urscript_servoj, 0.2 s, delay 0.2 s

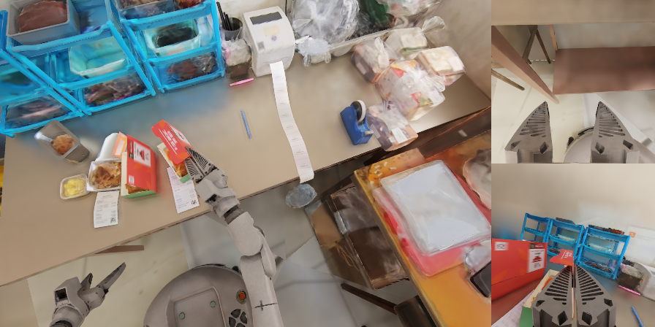R joints -49 -15 4 -72 0 22 23, 703 -250 135, 95 32 -1, 31 -91 28, 4. L joints 67 -1 1 -103 1 55 -1, 454 213 -175, 52 -2 -85, -2 -100 2, 119. Base. Camera 384 -345 725, 35 -11 -93, -31 -95 0
servoj([-0.8540, -0.2675, 0.0700, -1.2494, 0.0027, 0.3871, 0.3945]) # right
rq_move(245) # right
servoj([1.1607, -0.0113, 0.0144, -1.7918, 0.0108, 0.9553, -0.0136]) # left
rq_move(3) # left
set_base([0.000, 0.000, 0.0000])

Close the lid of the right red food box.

servoj([-0.8812, -0.2789, 0.0693, -1.3491, -0.0820, 0.3106, 0.3196]) # right
rq_move(255) # right
